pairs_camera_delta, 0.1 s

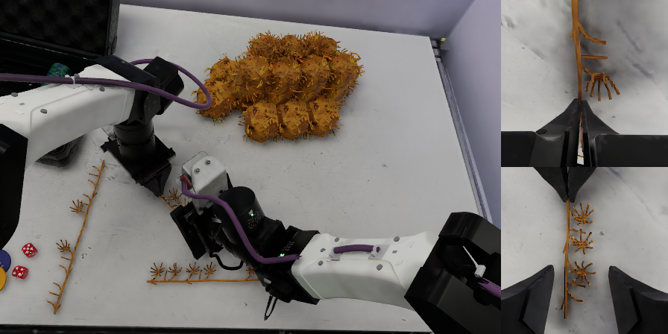R -92 83 724, -65 -30 70, 71 -58 41, 55. L -170 37 757, -13 49 86, 71 -56 42, 3. Camera 717, 13 -47 -87

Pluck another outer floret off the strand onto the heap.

R: position x=+0 y=-2 z=-2 rotation rx=+0.1 ry=-0.1 rz=+0.0 grip=-15 | L: rotation rx=+0.0 ry=+0.0 rz=+0.1 grip=-3
